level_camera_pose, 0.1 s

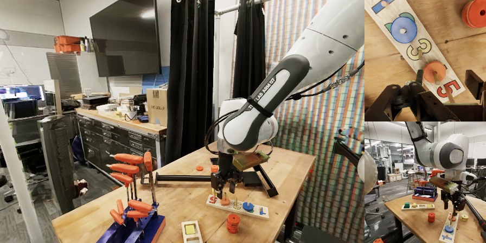R 148 415 564, -4 100 -4, -83 -5 -55, 55. Camera 475, -1 24 97, 100 3 0
R537604391496600496417495445055

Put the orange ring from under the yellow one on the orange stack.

R537611394500600500416500445055
